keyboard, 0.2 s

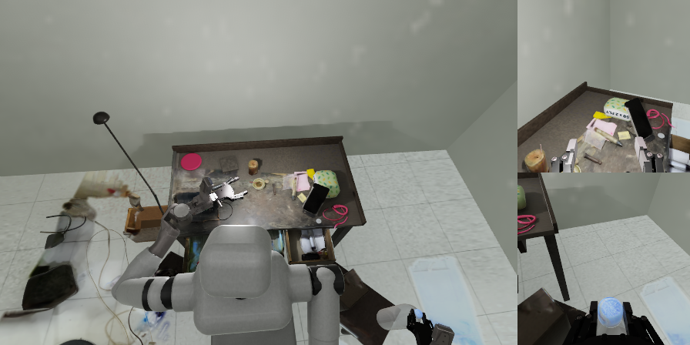R 580 1087 54, 30 48 82, 95 -4 -32, 30. L -84 962 530, 86 9 51, 51 0 -86, 70. Camera 1270, -1 85 53, 100 1 0

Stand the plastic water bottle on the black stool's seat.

R> a12 f19 s16 e2 x16
